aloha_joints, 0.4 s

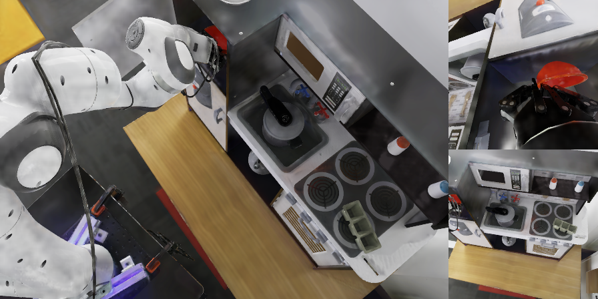R joints -142 -25 148 -116 -50 170 86, 715 105 121, 63 -21 -74, 41 91 9, 10. Camera 269 -296 1056, 23 21 -95, 67 -74 0
[-2.473, -0.434, 2.580, -2.021, -0.878, 2.973, 1.501, 0.11]

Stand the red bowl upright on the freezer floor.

[-2.456, -0.442, 2.558, -1.994, -0.847, 3.007, 1.441, 0.00]
